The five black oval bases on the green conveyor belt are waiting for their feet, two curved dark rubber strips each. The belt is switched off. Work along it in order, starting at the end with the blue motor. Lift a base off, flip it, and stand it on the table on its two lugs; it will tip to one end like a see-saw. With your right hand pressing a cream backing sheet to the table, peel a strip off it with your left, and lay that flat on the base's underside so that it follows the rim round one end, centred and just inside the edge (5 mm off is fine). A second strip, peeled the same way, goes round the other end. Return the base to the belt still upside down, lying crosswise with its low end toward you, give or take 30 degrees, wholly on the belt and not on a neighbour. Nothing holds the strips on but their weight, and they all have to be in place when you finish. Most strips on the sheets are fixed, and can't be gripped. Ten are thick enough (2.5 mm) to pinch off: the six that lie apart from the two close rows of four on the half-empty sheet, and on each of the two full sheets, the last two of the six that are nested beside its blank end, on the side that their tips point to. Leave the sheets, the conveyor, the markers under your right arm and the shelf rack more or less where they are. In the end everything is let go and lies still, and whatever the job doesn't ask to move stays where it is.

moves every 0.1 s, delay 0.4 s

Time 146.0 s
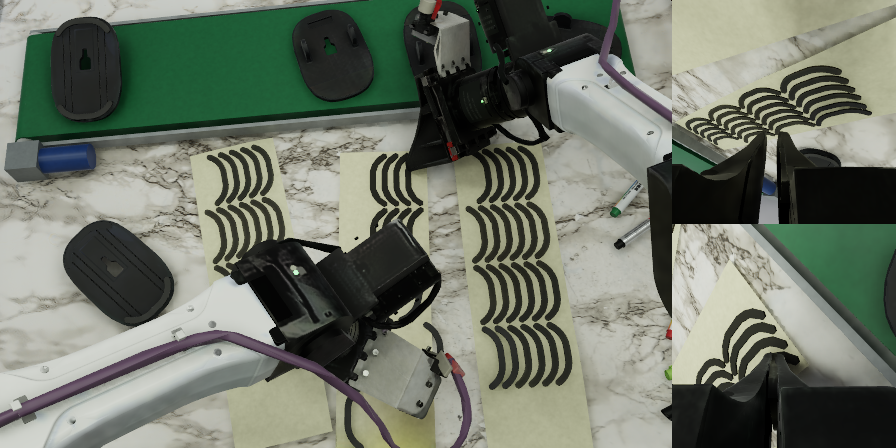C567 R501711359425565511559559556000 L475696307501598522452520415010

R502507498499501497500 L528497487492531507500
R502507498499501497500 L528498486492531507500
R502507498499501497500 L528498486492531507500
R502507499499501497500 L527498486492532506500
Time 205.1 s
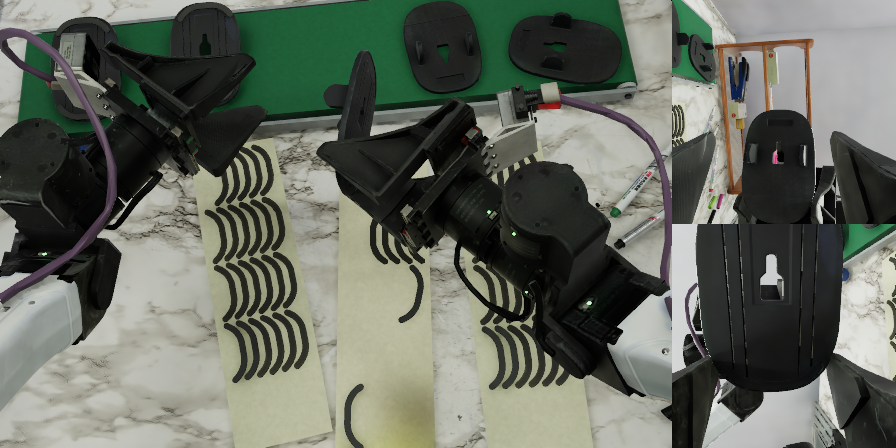C567 R486659331429512569519598503079 L464653352562502578509401495087

R472524494510495473490 L475527489493510529500
R472523493510494473490 L474526489494511528500
R473522492510493473490 L475528488493512528500
R473521492511493474490 L474531489492512527500
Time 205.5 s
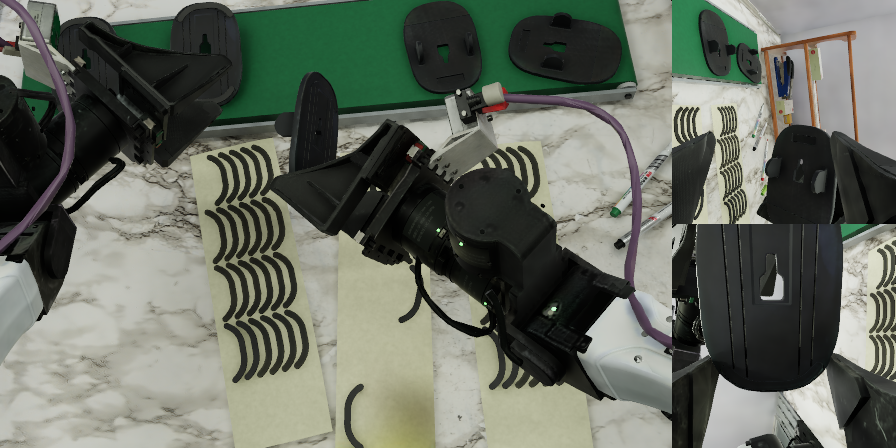C567 R477660327428519566537592514079 L456655353562518577536407493087

R473521492511492474490 L474534489490513527500
R474522491510491474490 L474535488489514526500
R474521491510491474490 L473533488490514526500
R475521491510490474490 L471532487490514525500
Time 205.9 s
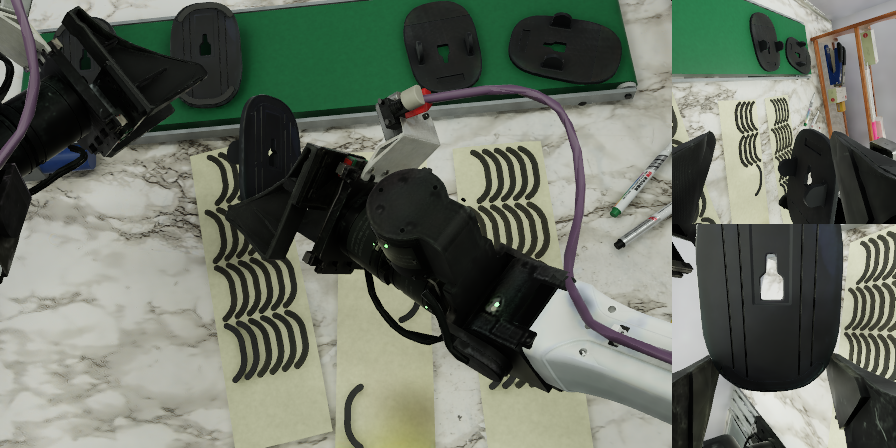C567 R468666325429530564555580524079 L448656353559534574560421488087

R475521491510489475490 L470531487490514525500
R475522490509488475490 L470530487489515524500
R476523490509488475490 L470529487489515524500
R476522489509487475490 L470528486488516524500
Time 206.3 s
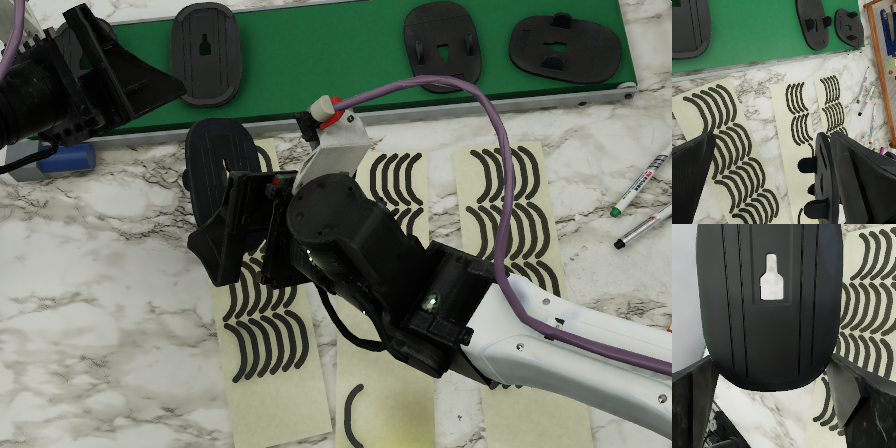C567 R458671322431539561568564536079 L440660354555550566577439482087

R476522488509487475490 L469528485488517523500
R477523488509486475490 L469526485487517522500
R478524488508486475490 L469526484487518522500
R479527488508485475490 L469526484486518521500
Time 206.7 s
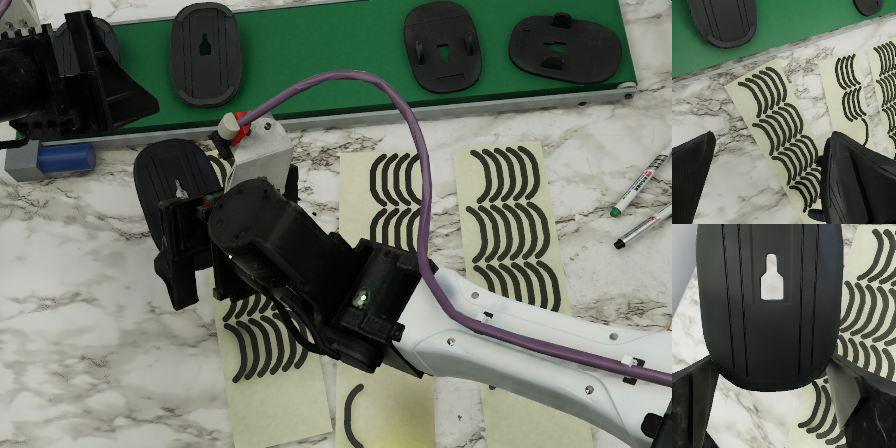C567 R449676321433548557574546548079 L432664354549564559587459472087

R480529488508484475490 L470525483486519520500
R481534488507484476490 L469525483485519519500
R482539487507484476490 L469524483484520518500
R486544488505486479490 L471523483484519517500
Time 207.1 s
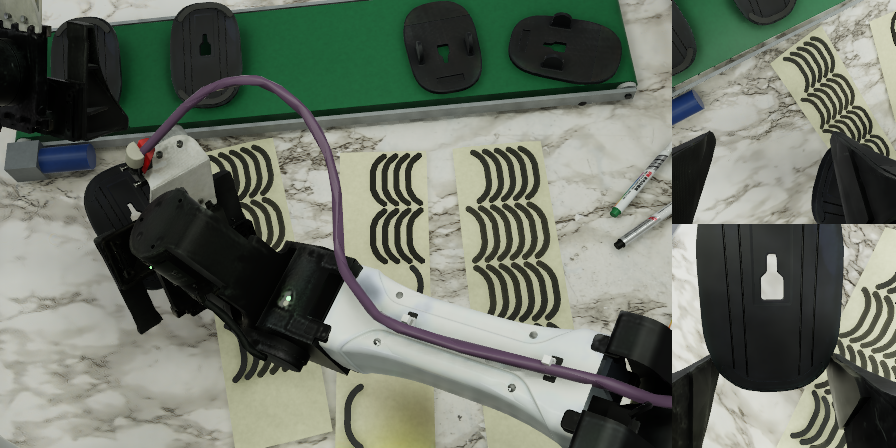C567 R439682318436556552574528561079 L423667354541577549589479460087

R491544489504488482490 L474521483484517514500
R498538490503491485490 L480519481485514511500
R501529493502494490490 L484517482487511508500
R501520495502496494490 L487515482488509505500
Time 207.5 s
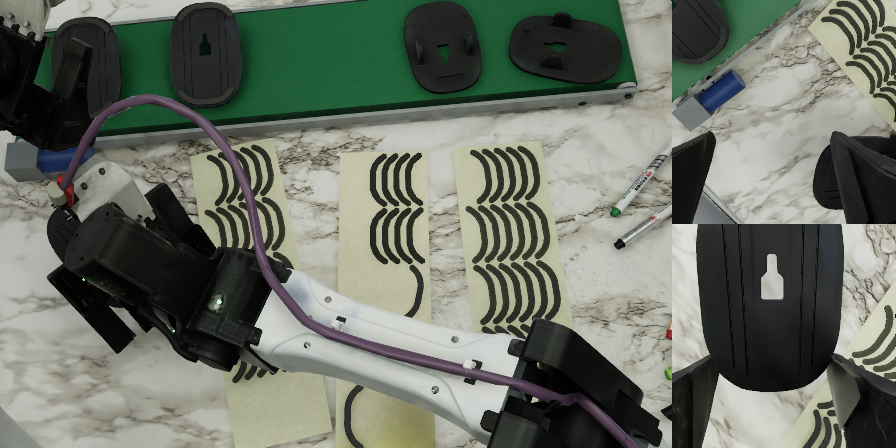C567 R429690317439564548568511572079 L414671355531587538583495445087

R499514496501497497490 L490514484488507504500
R499514497501498498490 L491513486489505502500
R499516496 L494514486489503501500
R499518496 L496514486489502500500
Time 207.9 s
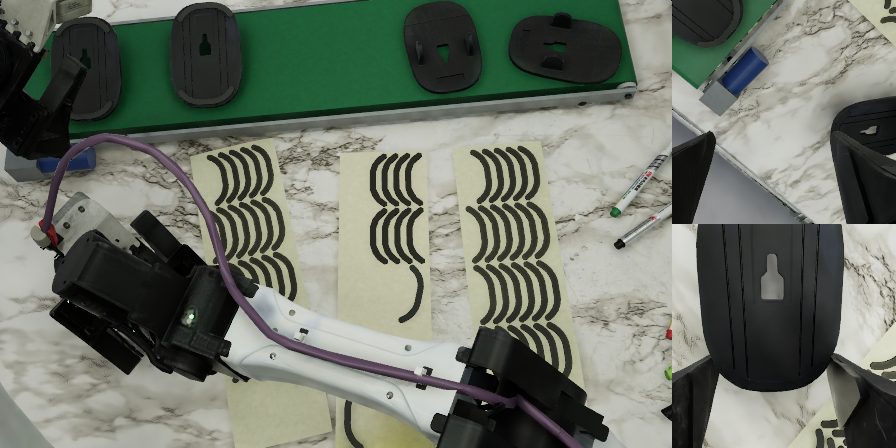C567 R427703315444570544563501578079 L408673354523593529575502434087

R500519496500498498490 L496513486490502500500
R500520496 L495513487490502500500
R500520496500498498490 L495513486490502500500
R500518496 L495513487490502500500
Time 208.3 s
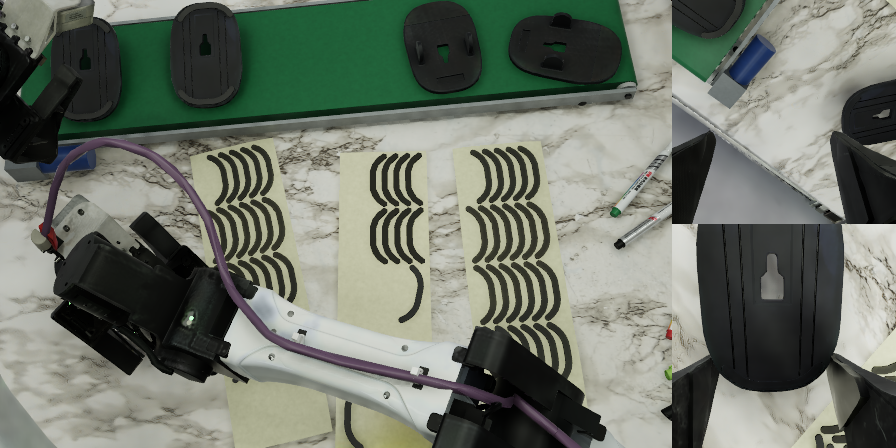C567 R427704315444570544563501578079 L405674354520594526570504429087

R500515496 L497513487490501499500
R500512496 L499512487491500498500
R500510496 L500511487491499498500
R501510496 L500511487491499497500
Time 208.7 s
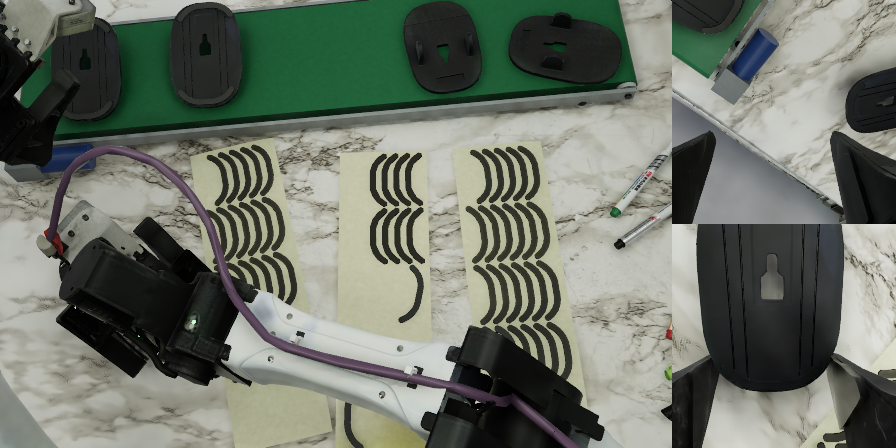C567 R427707315444570544562500578079 L404674353518595524568505427087

R501509496 L500511487491499497500
R501509496 L501510488492499497500
R501509496 L501507491494499498500
R501508496 L502503494497500499500
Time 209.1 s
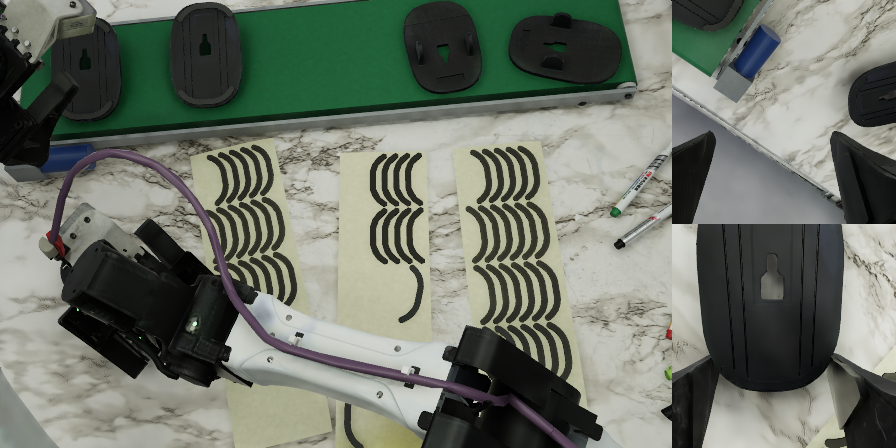C567 R427709315444570544562500578079 L403674353517596523567505426087

R500505496 L502501497
R500502496
R500502497
R500502497
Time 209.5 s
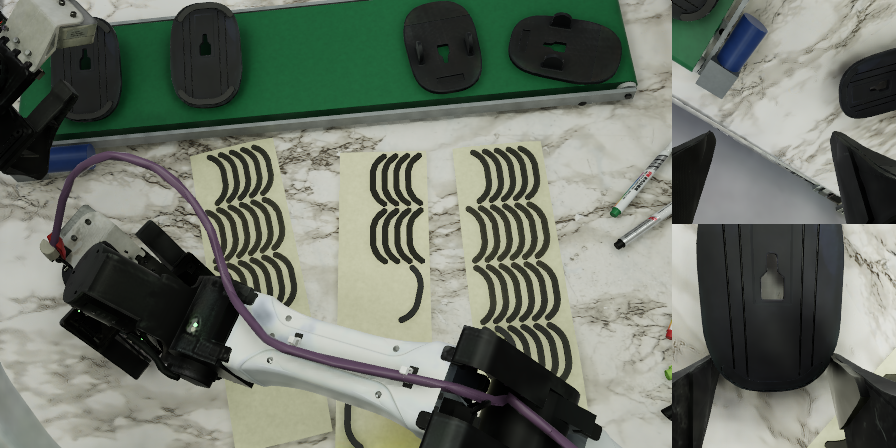C567 R427710315444570544562500579079 L403677350519597516567499426087

R501502497
R501502498
R501502498
R501502498
R501502498
R501502498
R501502498 L501498502
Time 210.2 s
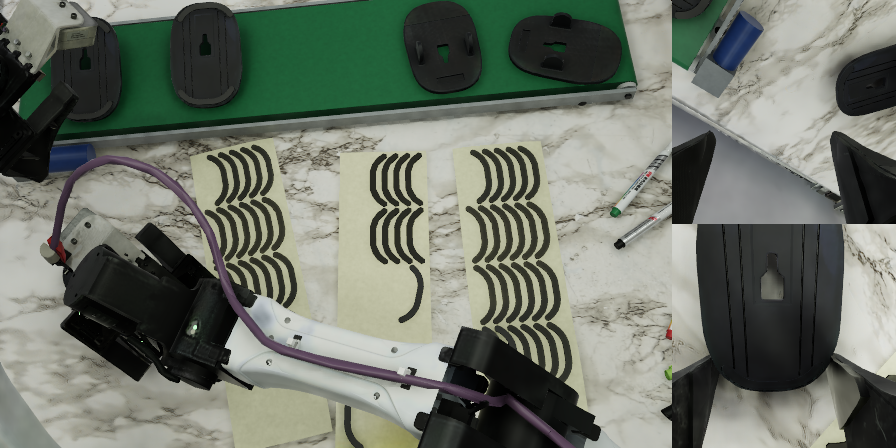C567 R427710315444570544562499579079 L403677350519597515567498426087

R501502498 L501498502
R501502498 L501498502
R501502499 L501498502
R501501499 L501498502
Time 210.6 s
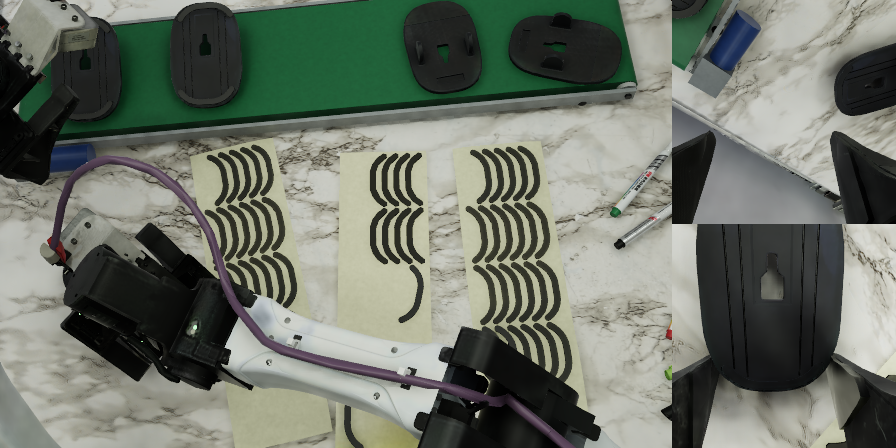C567 R427710315444570544562499579079 L403677350519597515567498426087

R501501498500500499514 L501498502501500500460
R501501498500500499510 L501498502501500500460
R501501498500500499509 L500498501501500500460
L500498501501500500463
R504498503 L500498501501499500467
R505498503 L501498501501500500481
R507496501
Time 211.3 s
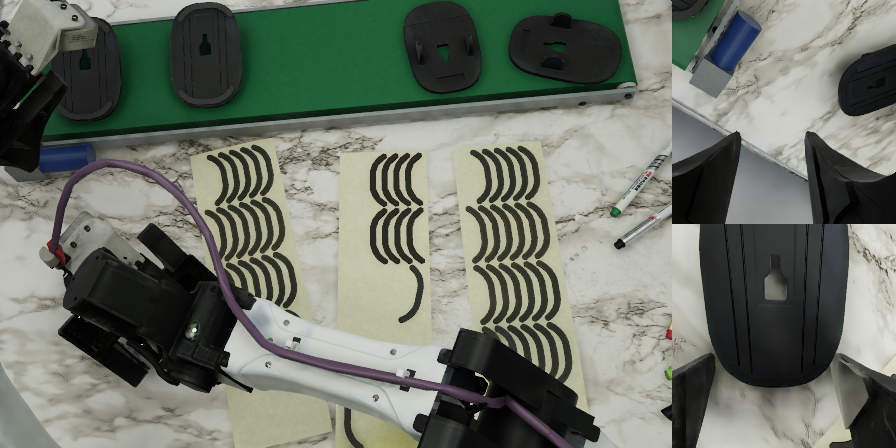C567 R427711314444571544561499579086 L403677350519597515567498426047

R509494499
R511492498
R513490496
R513490496
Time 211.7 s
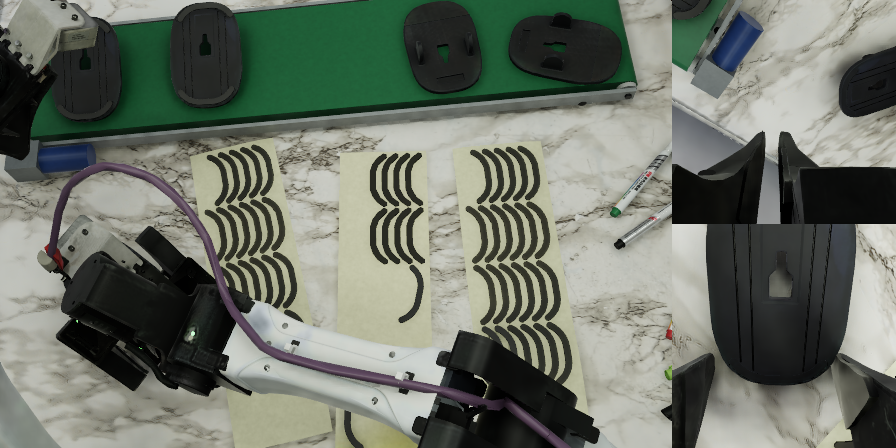C567 R426711313444570544561499579087 L403677350519597515567498426012

R513488496
R512486496
R512485496
R511484496
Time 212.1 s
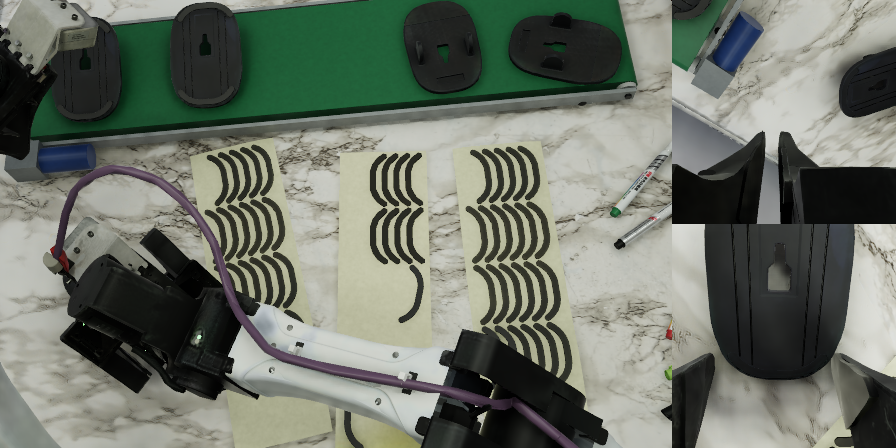C567 R428711313443570544561500579087 L403677350519597515567499426012

R508483498
R506483499
R504483501
R504483501
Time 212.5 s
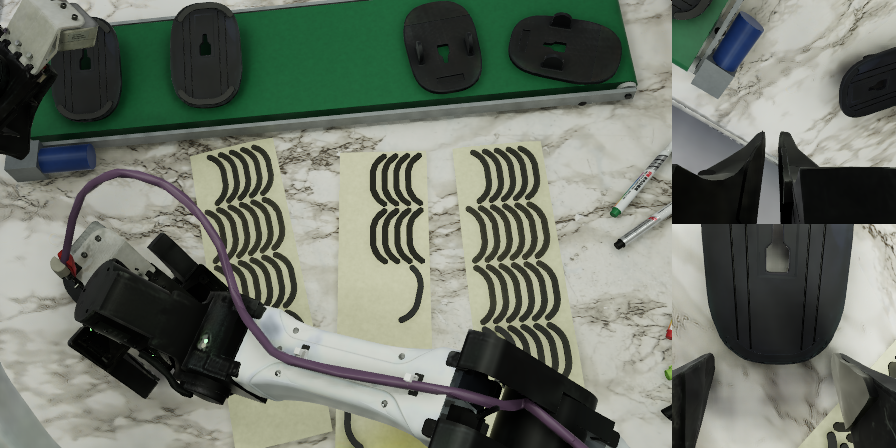C567 R430711311444571543561500579087 L403677350519597515567499426012

R504483501
R504483501
R504484501
R502484502
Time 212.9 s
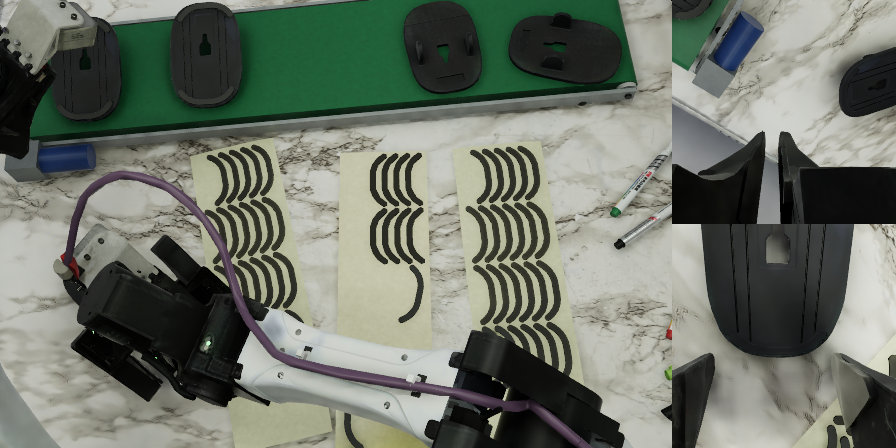C567 R431711311445572543561500579087 L403677350519597516567499426012

R498484504502501502500
R495485505502501504500
R494487506502501504500
R494489505502500504500
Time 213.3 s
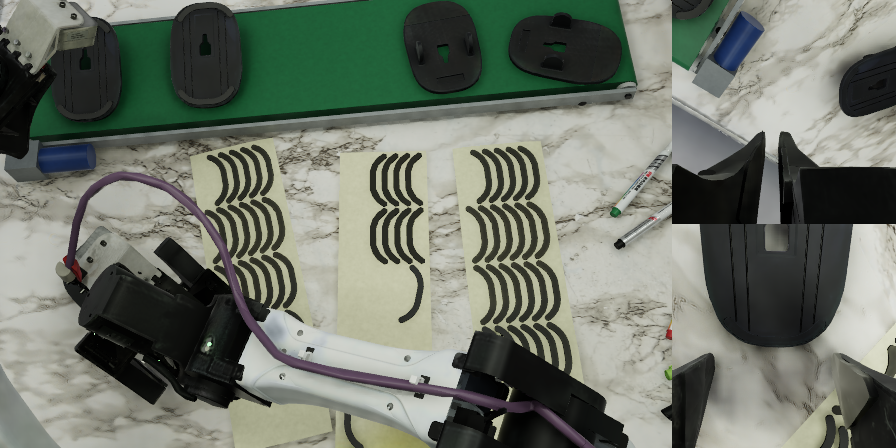C567 R433711309447573542561499579087 L403677350519597516567499426012

R494490505502500503500
R494491505502500503500
R494493504501501503500
R494494504501501503500
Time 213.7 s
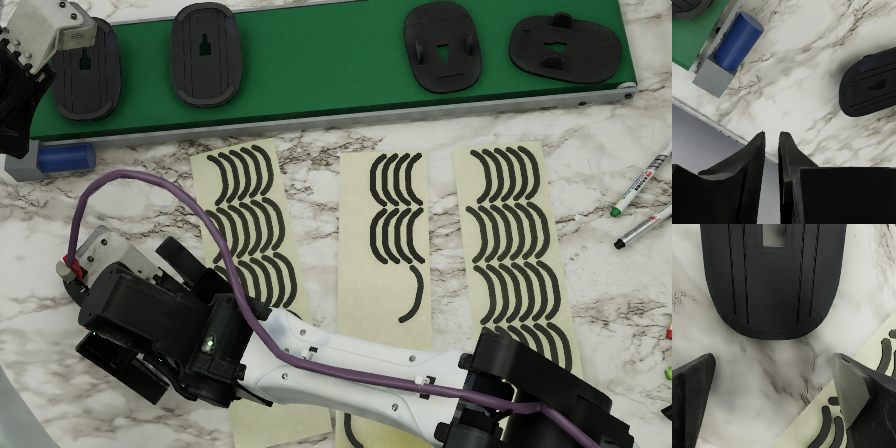C567 R433709309447574542561499579087 L403677350519597516567499426012

R495496503
R497499502
hold
R500502501
